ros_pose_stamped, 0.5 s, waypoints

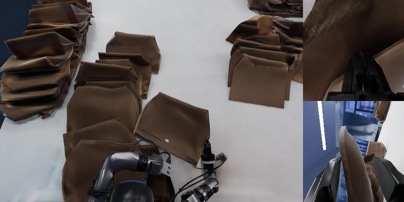R 331 -310 138, 93 7 36, 37 -10 -92, 43. L 199 -45 96, -3 8 -100, -96 26 5, 0. Camera 48 -31 1028, 49 -1 -87, 2 -100 2
right_pose: {position: {x: 0.3313, y: -0.3102, z: 0.1382}, orientation: {x: -0.439, y: 0.355, z: -0.599, w: 0.568}}
right_gripper: {position: 0.0430}
left_pose: {position: {x: 0.1993, y: -0.0446, z: 0.0957}, orientation: {x: -0.606, y: 0.794, z: 0.041, w: 0.015}}
left_gripper: {position: 0.0000}

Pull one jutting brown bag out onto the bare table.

right_pose: {position: {x: 0.3315, y: -0.3100, z: 0.1378}, orientation: {x: -0.440, y: 0.354, z: -0.599, w: 0.568}}
right_gripper: {position: 0.0136}
left_pose: {position: {x: 0.2045, y: -0.0139, z: 0.0961}, orientation: {x: -0.604, y: 0.796, z: 0.039, w: 0.023}}
